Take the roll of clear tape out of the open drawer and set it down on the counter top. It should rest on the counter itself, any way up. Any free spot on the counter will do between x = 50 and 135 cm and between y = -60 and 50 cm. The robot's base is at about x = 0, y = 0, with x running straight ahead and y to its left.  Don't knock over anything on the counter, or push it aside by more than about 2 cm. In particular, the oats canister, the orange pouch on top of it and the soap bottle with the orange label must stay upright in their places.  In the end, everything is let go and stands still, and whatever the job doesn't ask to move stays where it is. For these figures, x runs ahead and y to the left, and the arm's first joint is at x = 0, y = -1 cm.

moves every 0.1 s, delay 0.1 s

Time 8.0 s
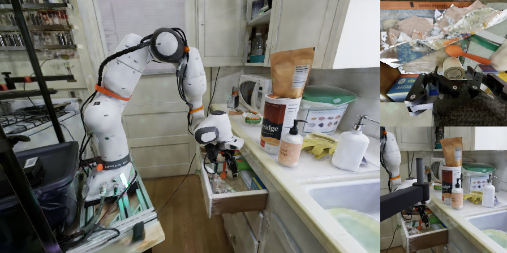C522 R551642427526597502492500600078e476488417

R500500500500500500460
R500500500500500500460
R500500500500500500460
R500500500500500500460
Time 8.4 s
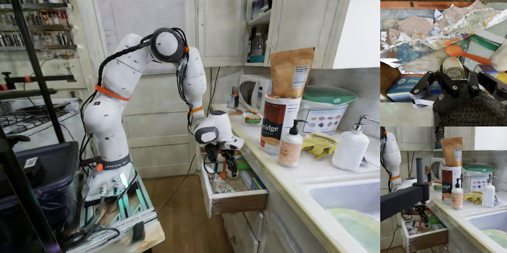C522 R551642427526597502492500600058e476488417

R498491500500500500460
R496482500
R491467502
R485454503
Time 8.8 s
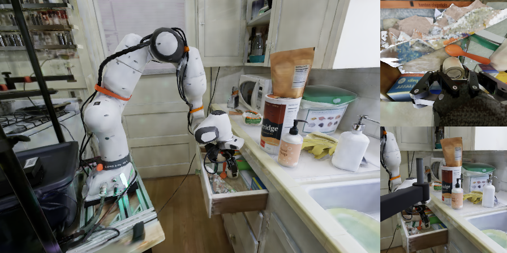C522 R552641427527596502492500600058e475487417

R473443505
R463437508
R459429512
R458423517500502503490
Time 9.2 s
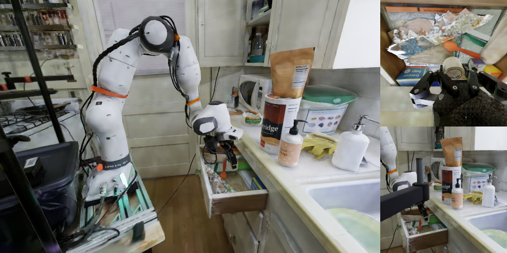C522 R550628429528596502490501600058e466479417

R465419521501502503490
R473418523501503503490
R482420523501503502490
R489422521501503502490
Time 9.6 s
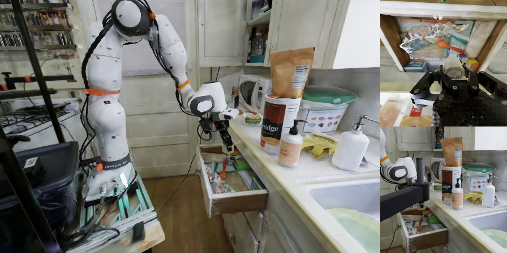C522 R545606437527596502490501599058e447468414

R504430524501503502490
R519437527500503502490
R530456525499503501490
R536473524498503502490
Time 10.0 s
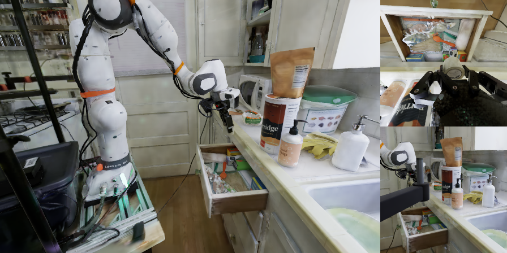C522 R548585445527596504490499599058e437463408

R538487523498504502490
R530497517498504503490
R533502518498503502490
R536504518499502502490
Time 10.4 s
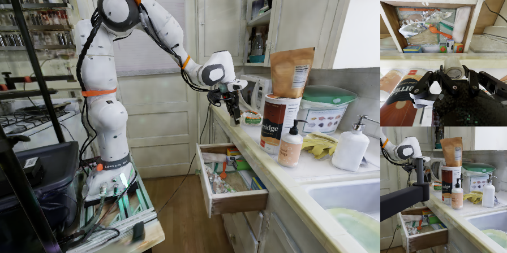C522 R559578451528596503491499600058e441465412

R541503520499502502490
R533502515498501503490
R534508515498501502490
R536513515
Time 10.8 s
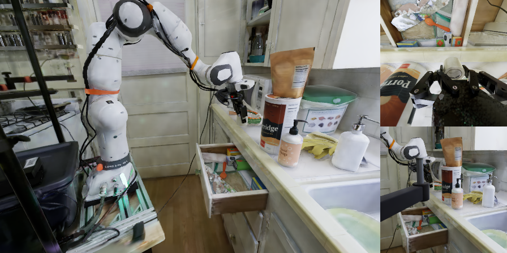C522 R569579456528596503492499600058e449469418

R538517514
R532515511
R525518507
R517519504
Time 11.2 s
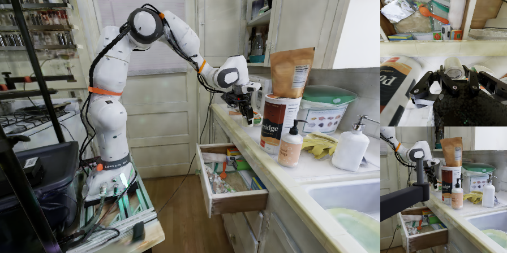C522 R578584460528596503492499600058e457475424

R512518503
R510516502
R509513502
R509510502
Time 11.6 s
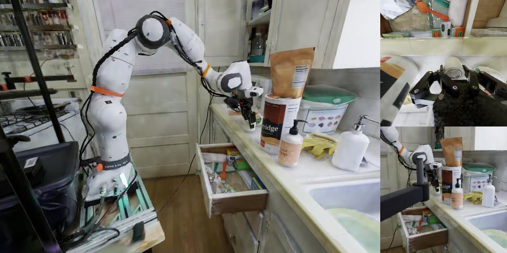C522 R581590461526597502492500600058e462479426

R508508502
R508507502
R507506502
R507506502
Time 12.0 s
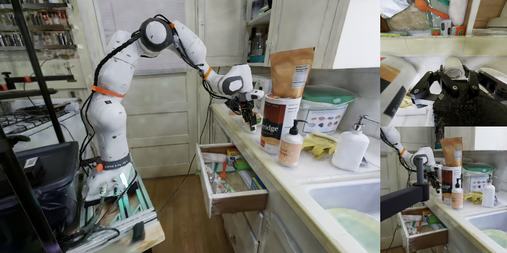C522 R583593461526597502492500600058e464481428

R505505501
R504505501
R503505501
R502505500
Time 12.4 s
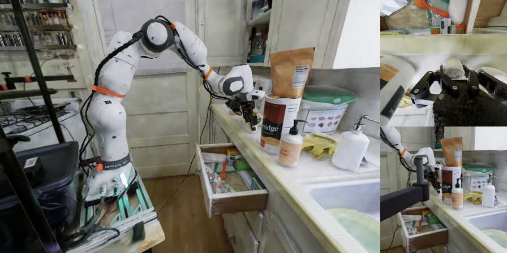C522 R584593461526596502492500600058e464481428

R502505500
R501505500
R501505500
R501505500
R500505500
R500503500500500501527
R500502500500500501527
R500501500500501501527
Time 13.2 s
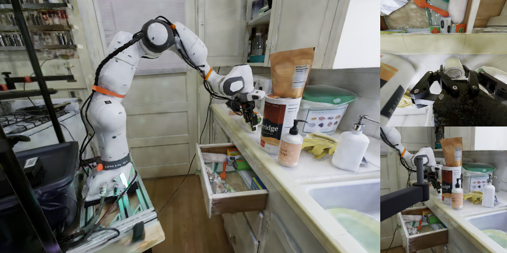C522 R584594461526596502492500600061e465482428

R500499500500501501520
R499490500500500500511
R497483500
R492467499
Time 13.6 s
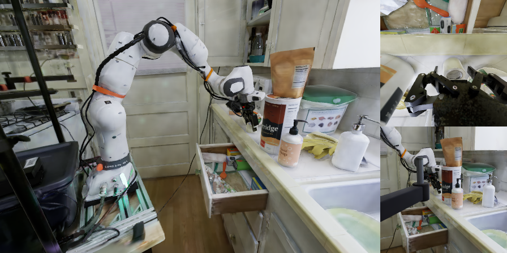C522 R584595461526597502493500600085e465482428

R486453498
R479436497
R473424495
R475440493
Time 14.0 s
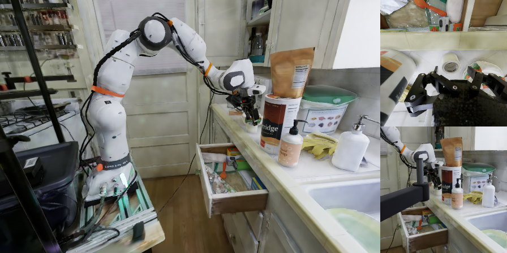C522 R584584463527596504492498600085e462479426

R479461492497502502500
R483483490497502502500
R486496490496503501500
R488499491496503501500
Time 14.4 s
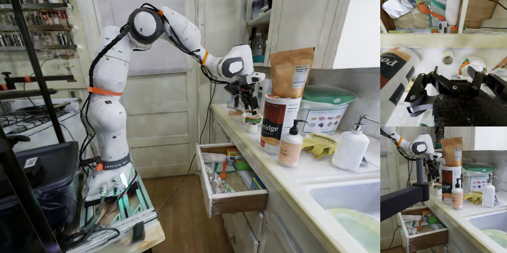C522 R581572463526596505490497600085e457474423

R489498492497503501500
R490496494498502501500
R492494495
R494494496
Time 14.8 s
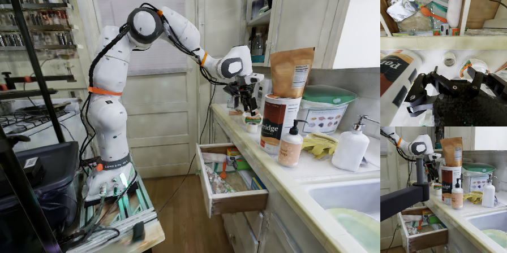C522 R580573462526597502492500600085e456474423

R496496498
R498499500
hold
R501502501
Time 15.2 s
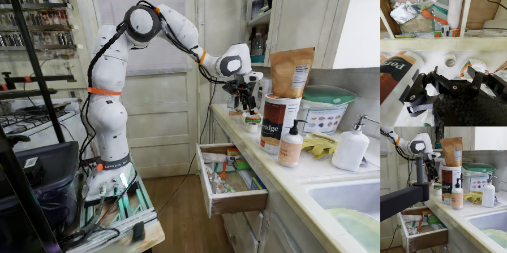C522 R578571461525597502493500600085e454473422

R502502501
R503501501
R503501501
R503501501
R503501501
R503501501
R503501501
R503501501
R503501501
R503500501
R503500501
R503499501
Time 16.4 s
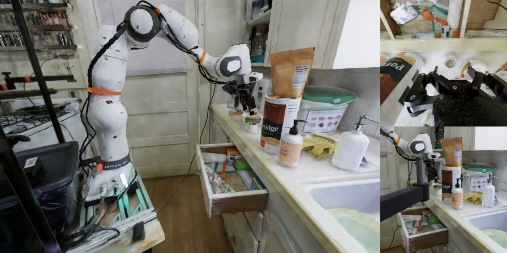C522 R578572461525597502493500600085e454473422

R502499501
hold
hold
hold
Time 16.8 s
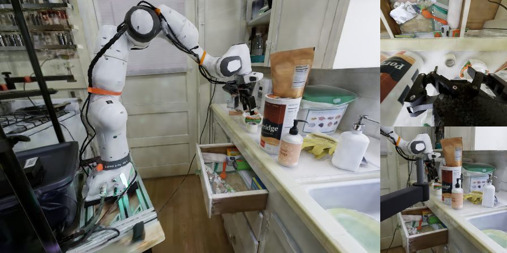C522 R578572461525597502493500600085e455473422

hold
hold
hold
hold
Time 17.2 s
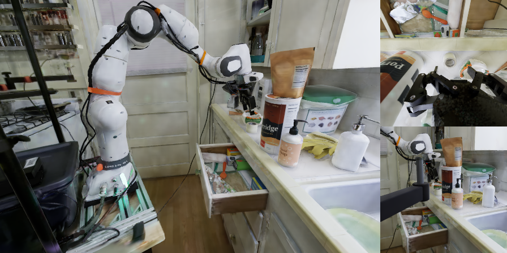C522 R578572461525597502493500600085e455473422

hold
hold
hold
hold
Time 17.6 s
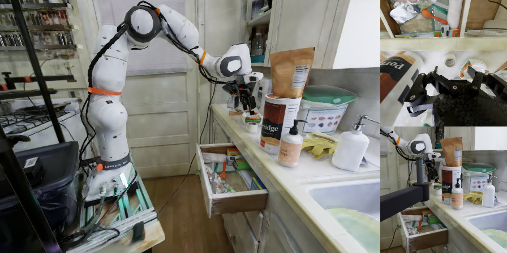C522 R578572461525597502493500600085e455473422

hold
hold
hold
